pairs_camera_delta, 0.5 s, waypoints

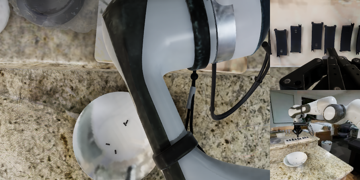R 76 -138 662, 1 10 99, -100 -7 2, 2. Camera 803, -1 -12 -99

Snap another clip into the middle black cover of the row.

position x=+0 y=+5 z=+2 rotation rx=-0.2 ry=-0.1 rz=-0.2 grip=-1
